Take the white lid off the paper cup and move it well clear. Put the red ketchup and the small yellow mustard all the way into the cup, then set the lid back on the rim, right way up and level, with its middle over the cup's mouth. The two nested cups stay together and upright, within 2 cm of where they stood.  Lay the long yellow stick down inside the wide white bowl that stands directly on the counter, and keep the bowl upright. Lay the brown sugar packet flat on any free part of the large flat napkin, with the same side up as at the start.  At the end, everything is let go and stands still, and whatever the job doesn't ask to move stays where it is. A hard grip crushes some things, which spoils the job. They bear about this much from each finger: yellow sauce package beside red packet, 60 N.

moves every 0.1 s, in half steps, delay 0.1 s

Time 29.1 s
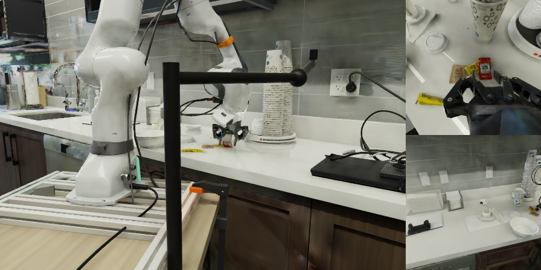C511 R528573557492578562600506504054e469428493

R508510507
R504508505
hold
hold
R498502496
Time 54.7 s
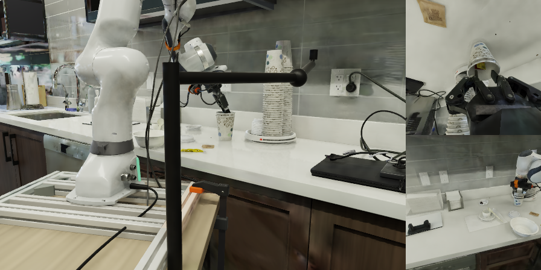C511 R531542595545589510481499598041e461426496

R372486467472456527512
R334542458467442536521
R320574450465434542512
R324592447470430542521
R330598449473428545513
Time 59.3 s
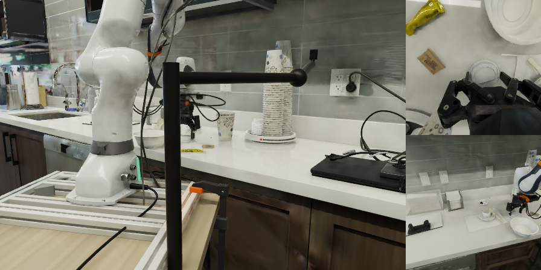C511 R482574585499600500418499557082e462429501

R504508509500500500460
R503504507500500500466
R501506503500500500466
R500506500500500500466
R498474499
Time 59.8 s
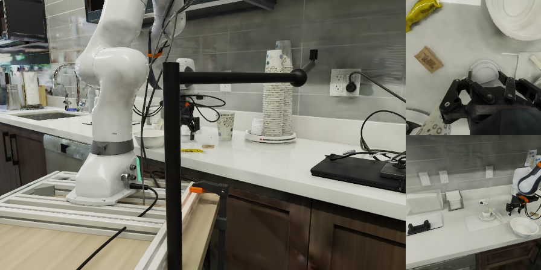C511 R483575586499600500418499558074e462429501

R499444497
R504394498
R506350494
R519318493
R530306490
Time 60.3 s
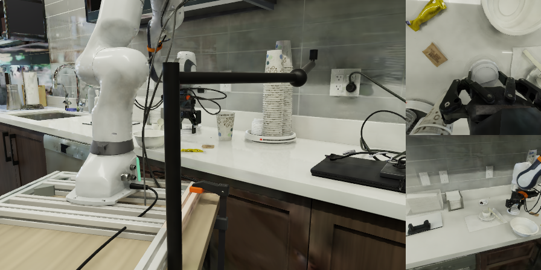C511 R486561589500600500419500559074e459426497

R555322491
R575342496500496504490
R603382504499494506490
R621414512498494508490
R635450521498494511490
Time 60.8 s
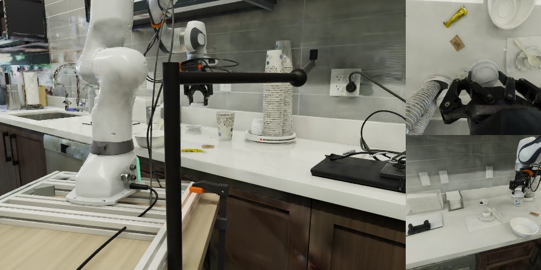C511 R503534590503600500419502559074e455423490

R643476530498494511490
R634522534499494509490
R624558535498494508490
R578554526498494508490
R541534520499494506490
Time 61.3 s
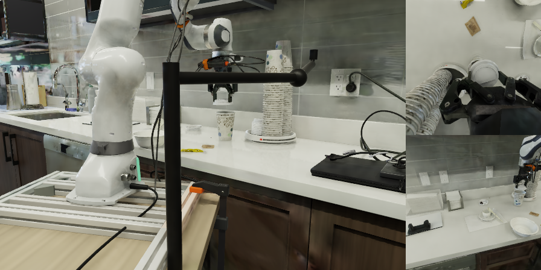C511 R528537593501600500420501560074e466428496

R512504514500492504490
R499484509501492503490
R495476504502492501490
R493478500501494503490
R490482497501494503490
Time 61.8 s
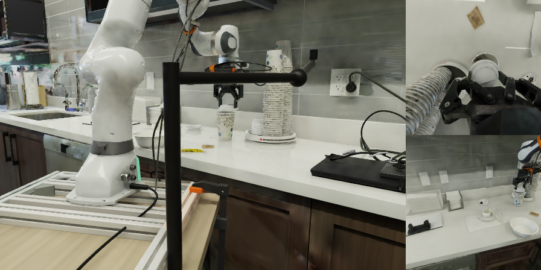C511 R531539596500600500419500558074e470432500

R490488494
R491492492
R492496493
R494500494
R496502495
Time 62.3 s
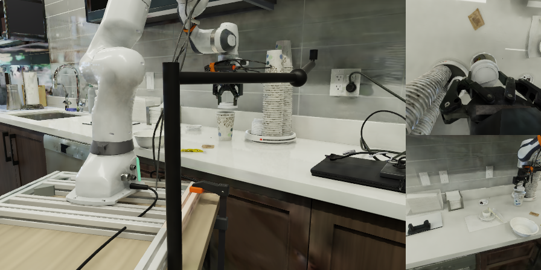C511 R530537596500600500417500556074e470431499

R493504496
R495502497
R496502500
hold
hold
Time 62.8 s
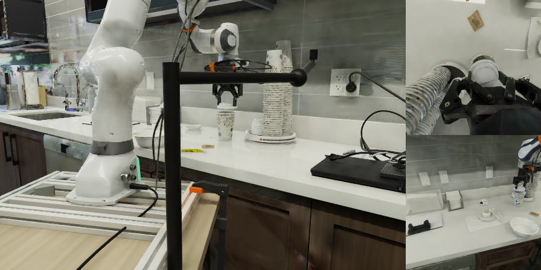C511 R529538595498600500418499557074e470431499

hold
hold
R502500504
hold
hold
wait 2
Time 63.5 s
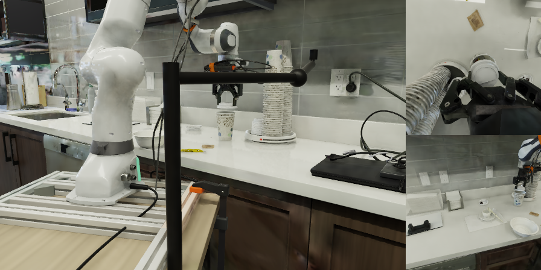C511 R530538595499600500418499557074e470431499

hold
R491510488
R483520478
R483524478
R490522482
R495512490
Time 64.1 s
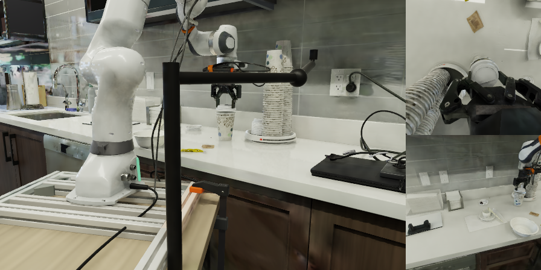C511 R527541593499600500418499557074e469430498

R499504495
R500498496
R502496497
R502496497
hold
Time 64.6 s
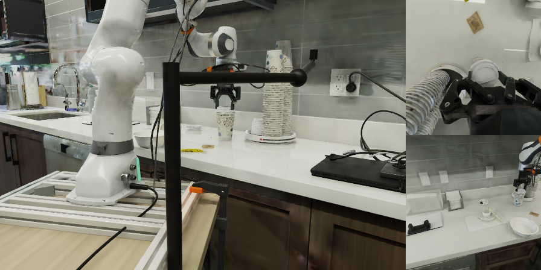C511 R527542593499600500418499557074e469430498

R501504498
R500510500
R500514500
R502516501
R502514501
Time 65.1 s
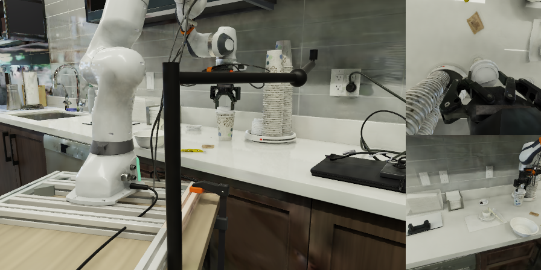C511 R527542592499600500418499557074e469430498

R503510502
R505508503
R505506503
R505506503
R505506503
R504506505
R502506504
R501506505
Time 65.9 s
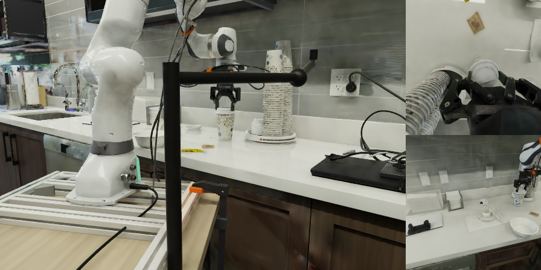C511 R527543592499600500418499557074e469430498

R501506505
R501504505
R502502504
R501502503
R501502503
R501500503
R501500503
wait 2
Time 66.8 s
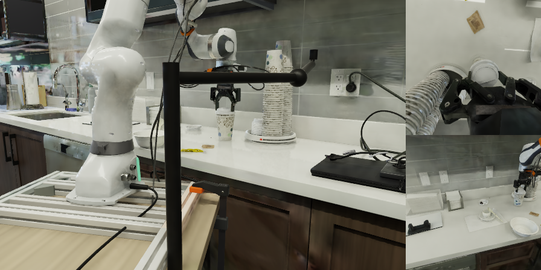C511 R527544592499600501418499557074e469430498

hold
hold
hold
R500502500497500501514
R500502500497500501511
R500502500498500499511
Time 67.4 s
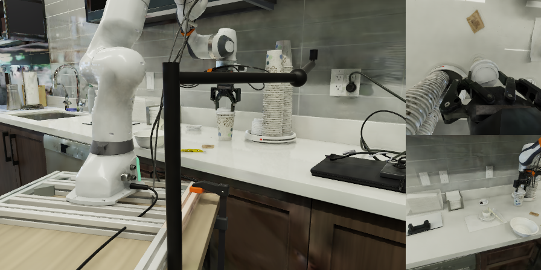C511 R527544593499600500418499557080e469431499

R501500498498500499505
R502470497
R505442496
R494424482499508502500
R483416466500516504500
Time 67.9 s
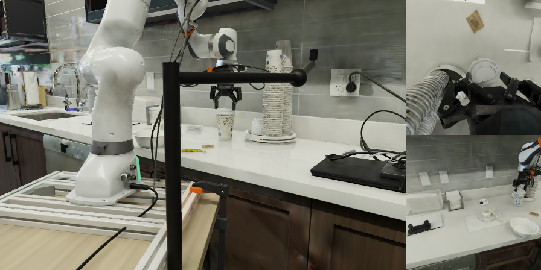C511 R528541593498600499418499557085e469430498

R454446425501534514490
R430480392502548524490
R412518363499560529486
R404540346496564530494
R400550341493566531488
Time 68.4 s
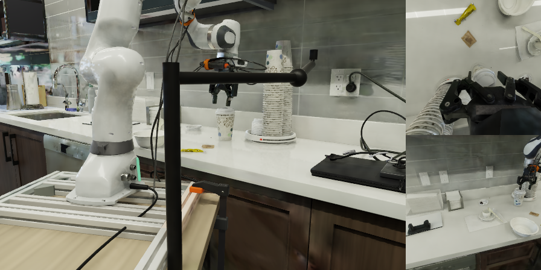C511 R519538579484599499436490576068e463425491

R397550345493568531493
R400552348490568529487
R402554352488568528493
R406562357486568527488
R408568363483568527493
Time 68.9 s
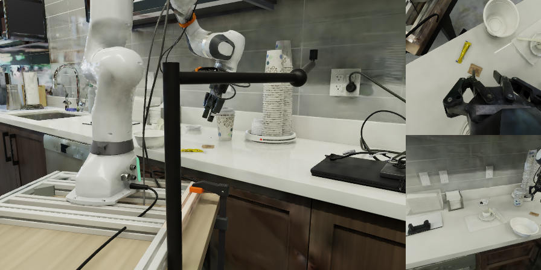C511 R503550553463593500473489596053e458421483

R419588379479566527488
R429604394477566526493
R452580432484548518495
R471550464492530509500
R488522488496518502500
